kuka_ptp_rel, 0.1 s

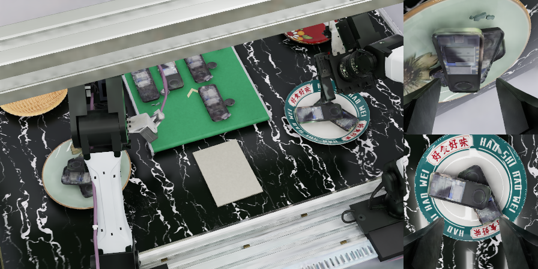R joints 7 66 45 -35 3 6, 267 -277 118, 56 0 -83, 1 -100 1, 64. L joints -13 123 93 -83 -6 89, 317 289 57, -36 18 -92, -90 18 39, 68. Camera -522 323 1198, 57 -20 -80, -33 -94 0

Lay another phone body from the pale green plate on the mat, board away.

R: GRIP(64.2)
L: PTP_REL {A1 -0.01, A2 -0.05, A3 -0.12, A4 0.08, A5 0.00, A6 -0.01}
L: GRIP(68.4)
